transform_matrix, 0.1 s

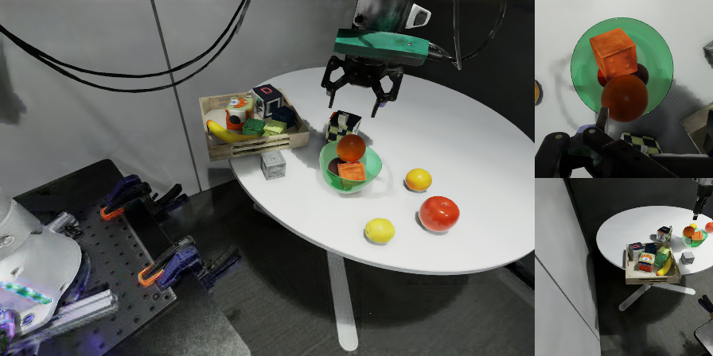R 634 -131 202, -4 1 -100, -46 89 3, 88. Camera 148 -379 512, 48 51 -71, 74 -68 1
matrix: -0.885 -0.464 -0.041 0.634 -0.465 0.885 0.008 -0.131 0.033 0.027 -0.999 0.202; gripper: 0.088

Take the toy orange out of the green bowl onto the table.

matrix: -0.829 -0.560 0.000 0.660 -0.560 0.829 0.002 -0.144 -0.001 0.002 -1.000 0.165
